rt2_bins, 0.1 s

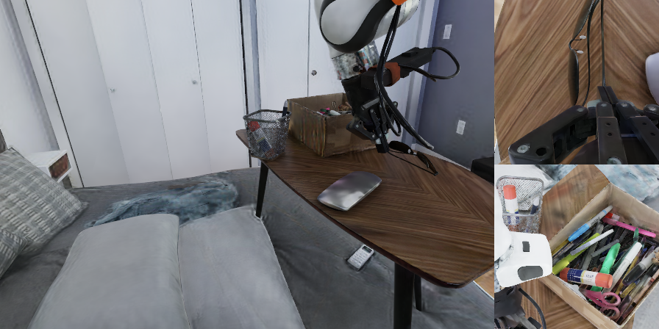R 527 21 63, -24 -30 -92, -17 95 -26, 3. Camera 32 484 313, 87 -27 -41, -31 -95 -5

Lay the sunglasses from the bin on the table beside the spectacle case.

0 126 126 125 128 131 127 254
